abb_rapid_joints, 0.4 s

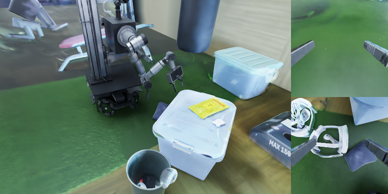R joints 113 -91 -83 -107 -18 112 53, 456 -402 308, 26 -25 -93, -92 -37 -15, 91. L joints -79 -88 104 -101 17 43 -21, 595 389 217, 75 1 -66, -1 -100 -2, 92. Torso joints 105. Base. Camera -360 -1458 1104, 35 75 -56, 91 -42 0
T_ROB_R: MoveAbsJ [113.0,-91.0,-82.8,-107.5,-17.8,112.1,53.3], vmax, fine, tool0;
T_ROB_R: g_MoveTo 91.2;
T_ROB_L: MoveAbsJ [-78.6,-87.8,104.5,-100.9,17.5,42.7,-20.5], vmax, fine, tool0;
T_ROB_L: g_MoveTo 92.0;
Set_torso [105.4];
Set_base [0.0,0.0,0.0];

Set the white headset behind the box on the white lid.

T_ROB_R: MoveAbsJ [106.1,-90.6,-82.6,-90.5,-15.3,91.1,59.7], vmax, fine, tool0;
T_ROB_R: g_MoveTo 92.0;
